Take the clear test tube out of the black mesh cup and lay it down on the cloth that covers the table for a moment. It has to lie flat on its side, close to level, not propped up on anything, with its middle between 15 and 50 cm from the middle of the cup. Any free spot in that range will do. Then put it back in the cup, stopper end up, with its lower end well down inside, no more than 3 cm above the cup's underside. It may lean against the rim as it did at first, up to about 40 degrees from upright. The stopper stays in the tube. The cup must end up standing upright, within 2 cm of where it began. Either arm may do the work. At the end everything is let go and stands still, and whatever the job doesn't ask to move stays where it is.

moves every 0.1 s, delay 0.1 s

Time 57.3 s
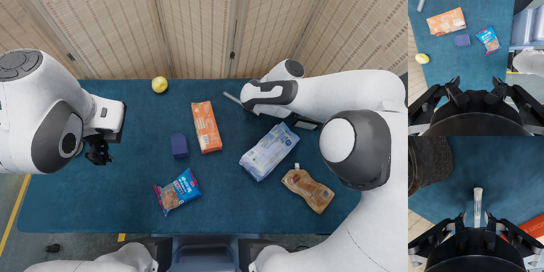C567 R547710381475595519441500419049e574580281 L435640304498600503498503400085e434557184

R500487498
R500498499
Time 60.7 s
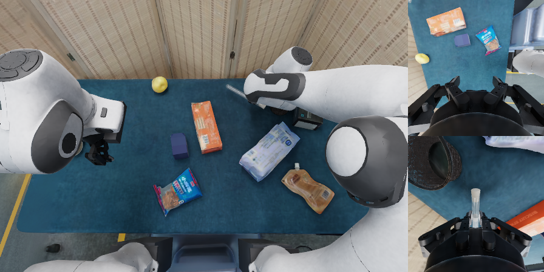C567 R550698380478596517443502418018e572572274 L435640304499600503498503400085e434557184

R517470496496495484490
R519471497496495484490
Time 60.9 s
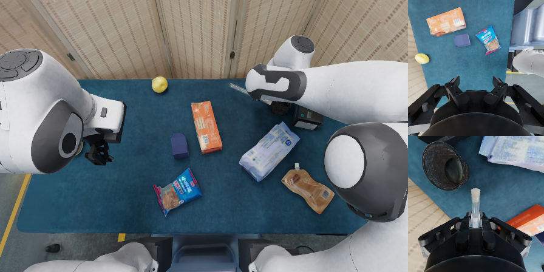C567 R553691379487598514447505416018e569568270 L435640304499600503498503400085e434557184

R524473496497495483490
R524474496497495483490
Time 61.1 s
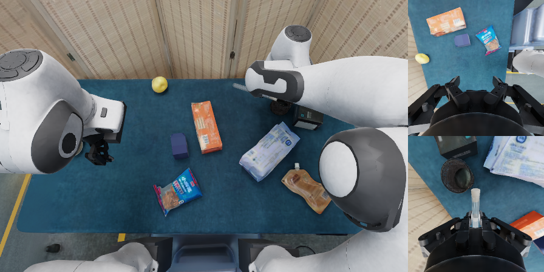C567 R557685378498599511451509413018e566566268 L435640304499600503498503400085e434557184

R523475496497495484490
R524476496496495484490
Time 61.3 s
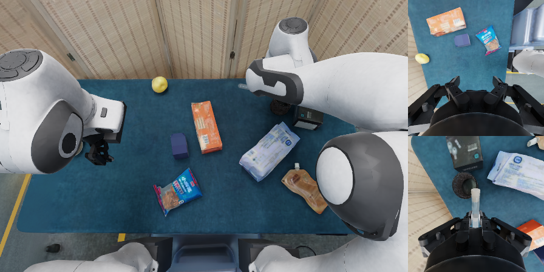C567 R562680378510599510457513411018e564564266 L435640304499600503498503400085e434557184

R527477496496495484490
R526479496497496484490
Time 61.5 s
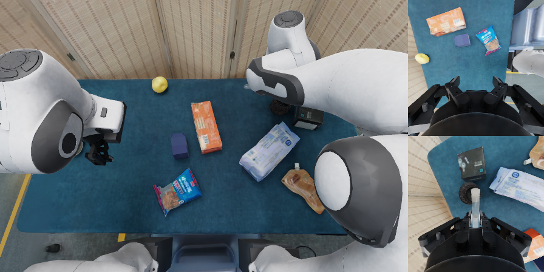C567 R567675377521598507462515409018e563563265 L435640304499600503498503400085e434557184

R527481496498496485490
R528481496498495484490
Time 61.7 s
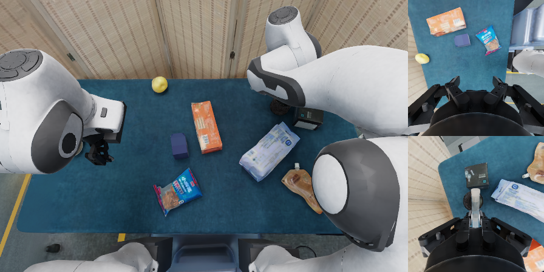C567 R573672376531595506468517407018e562563264 L435640304499600503498503400085e434557184

R517488497498497491490
R504495499
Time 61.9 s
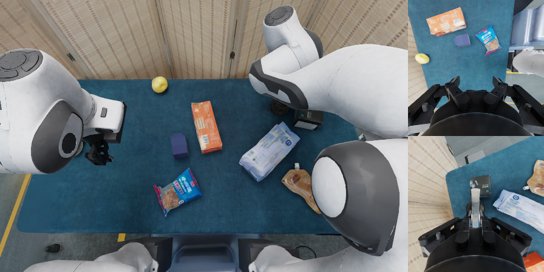C567 R578669376540591506473519406018e561562263 L435640304499600503498503400085e434557184

hold
R501498500
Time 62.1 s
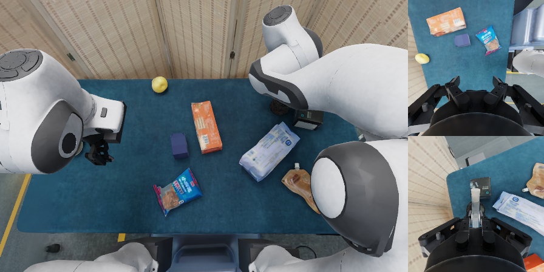C567 R578668376541591506473518405018e561562263 L435640304499600503498503400085e434557184

R501497500
R501497499
R501498499
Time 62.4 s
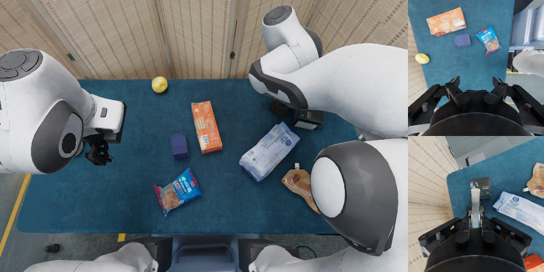C567 R578668376541591506473518405018e561562263 L435640304499600503498503400085e434557184

hold
hold
